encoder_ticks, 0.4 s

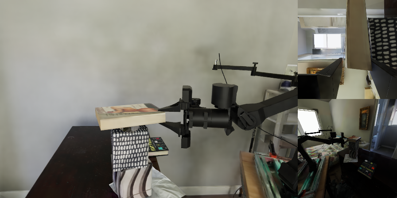R joints 23 83 57 21 13 92, 446 151 304, 98 17 -8, -8 0 -100, 34. Camera 294 674 506, 34 -90 -26, -93 -37 5
2314,2990,2701,2283,2200,3092,34

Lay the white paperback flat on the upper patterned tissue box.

2322,3001,2684,2310,2211,3096,0
